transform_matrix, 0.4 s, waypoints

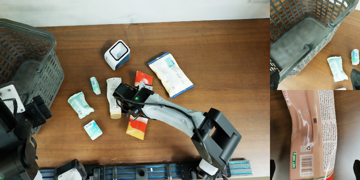R 253 -7 79, 23 -6 -97, -26 -96 0, 97. L 197 338 363, 69 31 -65, 40 -92 -1, 89. Camera 15 30 919, 36 -2 -93, -5 -100 0
right matrix: 0.936 -0.263 0.233 0.253 -0.256 -0.965 -0.061 -0.007 0.240 -0.003 -0.971 0.079; gripper: 0.097
left matrix: 0.599 0.398 0.694 0.197 0.251 -0.917 0.310 0.338 0.760 -0.011 -0.650 0.363; gripper: 0.089

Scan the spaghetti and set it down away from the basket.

right matrix: 0.938 -0.271 0.218 0.250 -0.260 -0.962 -0.079 -0.011 0.231 0.018 -0.973 0.070
left matrix: 0.579 0.367 0.729 0.200 0.227 -0.930 0.288 0.339 0.784 -0.002 -0.621 0.376; gripper: 0.090
